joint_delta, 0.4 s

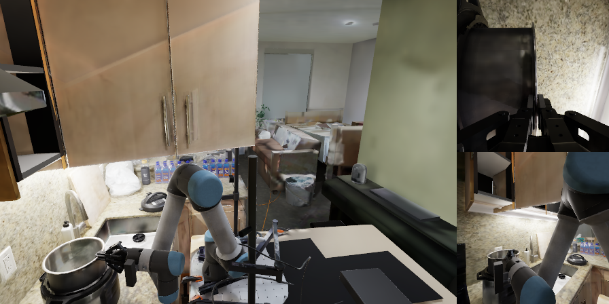R joints -152 -68 136 -250 -132 268, 440 196 433, 97 -25 3, -3 2 100, 4. Camera 91 998 1042, -14 -95 -28, -99 15 0

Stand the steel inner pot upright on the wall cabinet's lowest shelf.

R502368471647499493497
